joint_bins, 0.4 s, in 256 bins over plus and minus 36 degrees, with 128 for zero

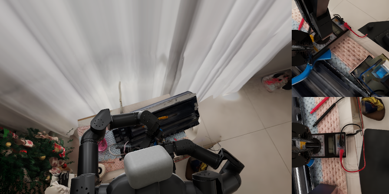R joints -19 -50 52 -129 62 -37 86, 262 -131 64, 22 3 -98, -15 99 0, 14. L joints -79 9 -105 -81 -35 -44 -47, 301 -110 68, -14 -22 -96, 56 78 -26, 0. Camera 74 10 1312, 41 -3 -91, -3 -100 1

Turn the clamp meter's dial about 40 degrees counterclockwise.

127 128 130 129 130 127 125 35 128 128 128 128 128 128 128 0
